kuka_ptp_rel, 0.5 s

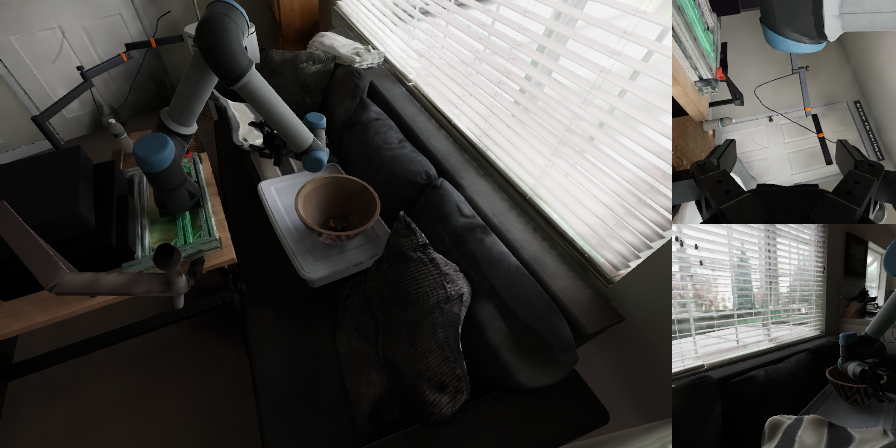R joints -200 -51 107 -49 -68 97, 305 130 452, -74 65 13, 21 5 98, 85. Camera 202 -972 1180, 24 60 -76, 92 -38 -1

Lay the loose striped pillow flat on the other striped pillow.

END
